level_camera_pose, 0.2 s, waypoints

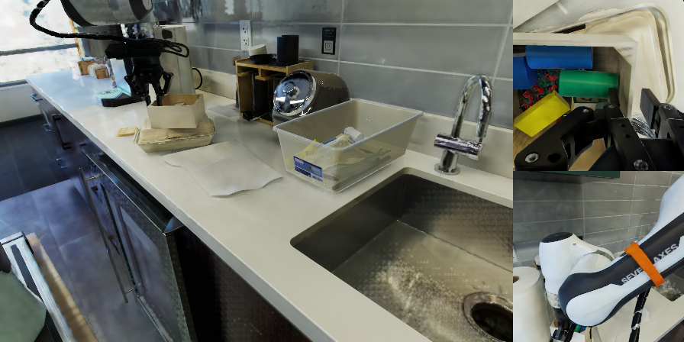R -309 244 921, 0 100 0, -100 0 6, 27. Camera 370, -2 46 89, 100 5 0
R423561480500600500400500506027

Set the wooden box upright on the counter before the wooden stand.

R423561480500600502400500507000
